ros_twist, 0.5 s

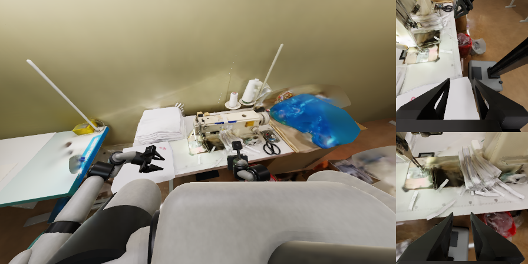R 382 -120 96, 70 6 -72, 10 -100 0, 35. L 325 256 147, 6 -78 -62, -100 -6 -1, 49. Base. Camera 63 61 669, 68 2 -74, 0 -100 -2

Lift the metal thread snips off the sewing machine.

right_twist: {linear: {x: 0.000, y: 0.000, z: 0.000}, angular: {x: 0.00, y: 0.00, z: 0.00}}
right_gripper: {position: 0.036}
left_twist: {linear: {x: 0.000, y: 0.000, z: 0.000}, angular: {x: 0.00, y: 0.00, z: 0.00}}
left_gripper: {position: 0.049}
cmd_vel: {linear: {x: 0.047, y: 0.014}, angular: {z: -0.031}}
